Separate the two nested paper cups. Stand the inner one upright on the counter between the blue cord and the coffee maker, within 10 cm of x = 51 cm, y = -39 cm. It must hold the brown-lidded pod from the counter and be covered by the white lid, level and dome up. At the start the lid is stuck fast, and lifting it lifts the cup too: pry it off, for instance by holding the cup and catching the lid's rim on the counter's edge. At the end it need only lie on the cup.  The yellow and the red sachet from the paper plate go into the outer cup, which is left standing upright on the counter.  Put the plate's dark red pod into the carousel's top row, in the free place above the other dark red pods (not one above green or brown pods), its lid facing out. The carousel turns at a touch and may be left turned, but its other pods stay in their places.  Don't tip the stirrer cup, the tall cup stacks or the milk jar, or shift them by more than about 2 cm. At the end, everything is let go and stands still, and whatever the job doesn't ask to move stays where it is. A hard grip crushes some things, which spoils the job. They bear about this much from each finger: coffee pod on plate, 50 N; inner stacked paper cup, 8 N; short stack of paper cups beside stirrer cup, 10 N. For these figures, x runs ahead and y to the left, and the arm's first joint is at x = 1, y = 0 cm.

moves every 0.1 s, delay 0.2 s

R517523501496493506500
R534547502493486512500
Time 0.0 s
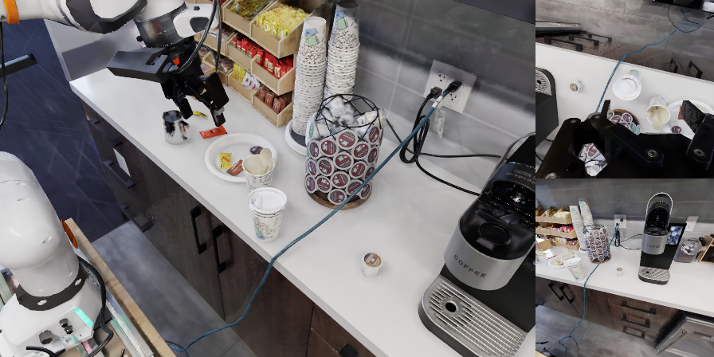C543 R468623415525597494423524559088e358561346

R550567503490480518500
R561579505488477521500
R565580507488476522500
R567578508488476522500
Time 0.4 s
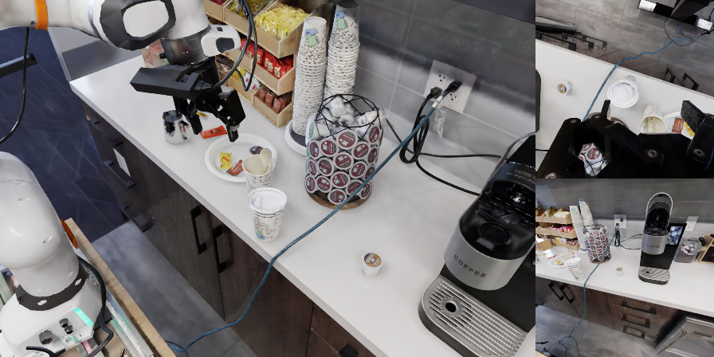C543 R475635415515599492414517548088e368557352

R554571509492482516500
R540566510495488511500
R523543509498493505500
R512520507500496502500
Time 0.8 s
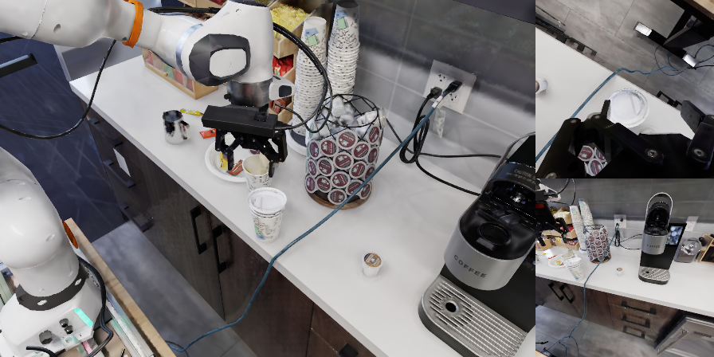C543 R490659415498598482404503528088e393551369

R506502506
R504494505
R502493504
R501495503
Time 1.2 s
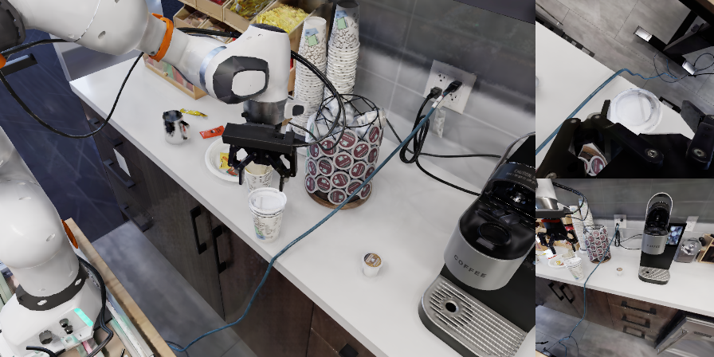C543 R494669416495598479403501524088e403552377

R499496502
R499498501
R498499500
hold
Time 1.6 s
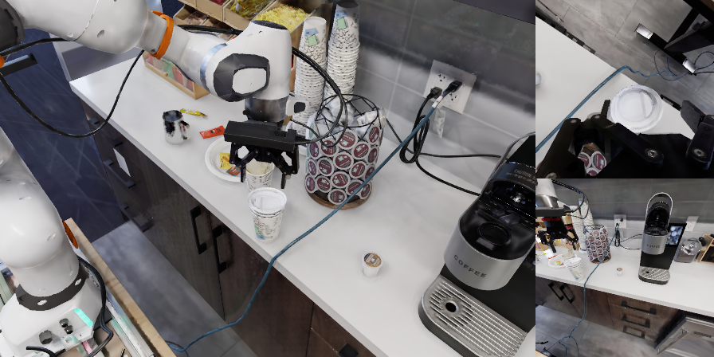C543 R495667417496598481403500523088e402552377

R498501500
R498501500
R498501499
R498501499
R498501499
R498515494
R499530490
R500542487
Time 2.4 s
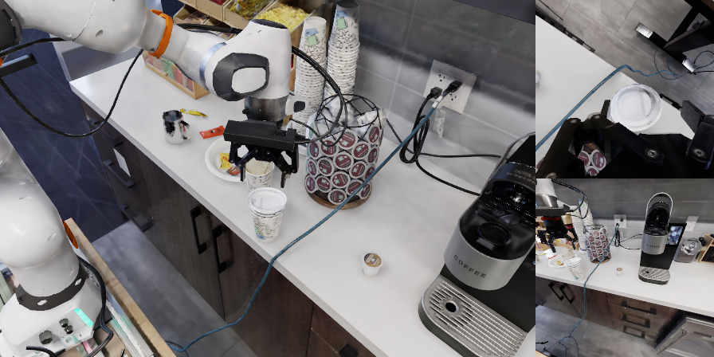C543 R495667417496598481403500523088e402552376

R501549485
R503549487
R504547489
R505540493
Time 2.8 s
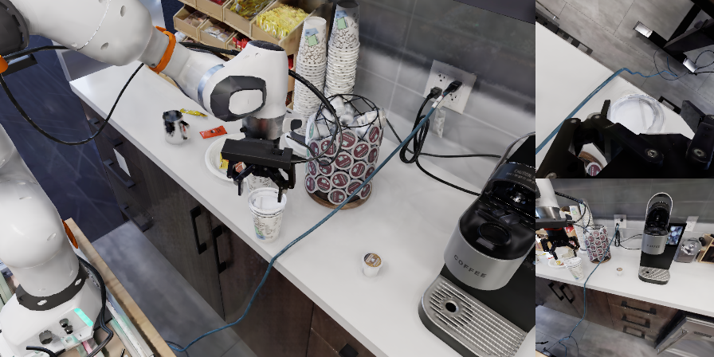C543 R493677414495598482403500523088e404553378

R505534495
R506523497
R506513498
R506507498
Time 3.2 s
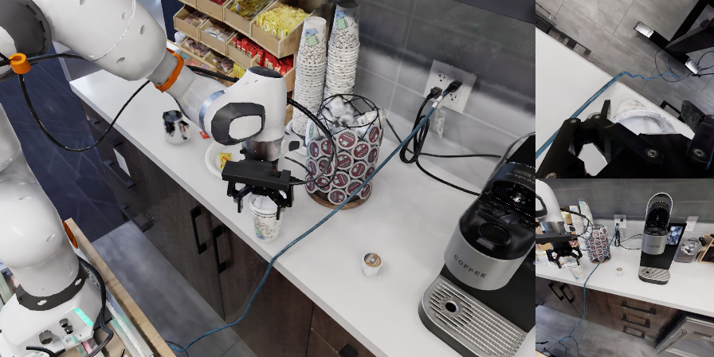C543 R493689412495598482403500523088e409554381

R506503498
R506503498
R506503498
R505503499
R504503499
